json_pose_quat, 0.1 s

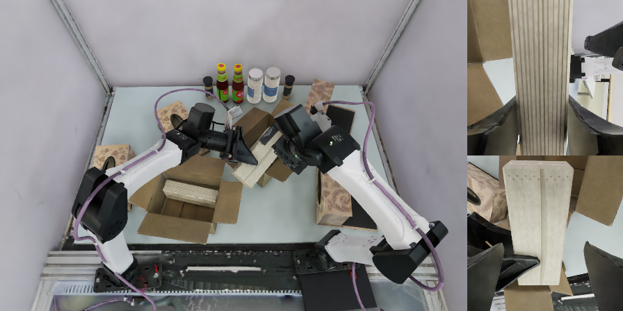R 257 -160 282, 63 4 -77, -54 -70 -47, 84. L 262 -93 226, -10 -94 -33, -46 -25 85, 42. Camera -139 -14 951, 50 -3 -86, -8 -100 -1
{"right": {"position": [0.257, -0.160, 0.282], "rotation": [0.148, -0.871, 0.359, -0.302], "gripper": 0.084}, "left": {"position": [0.262, -0.093, 0.226], "rotation": [0.570, 0.786, -0.221, 0.095], "gripper": 0.042}}

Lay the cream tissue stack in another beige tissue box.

{"right": {"position": [0.264, -0.159, 0.277], "rotation": [0.149, -0.871, 0.358, -0.301], "gripper": 0.085}, "left": {"gripper": 0.032}}
